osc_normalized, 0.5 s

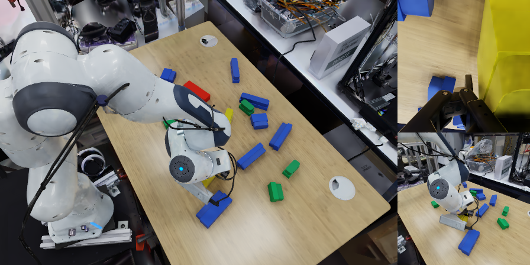R 469 -12 48, 47 30 -83, -53 85 1, 48. Camera 244 -407 978, 19 50 -85, 94 -35 0

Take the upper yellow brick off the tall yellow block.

[-0.023, -0.018, 0.013, 0.035, -0.065, -0.007, -0.09]
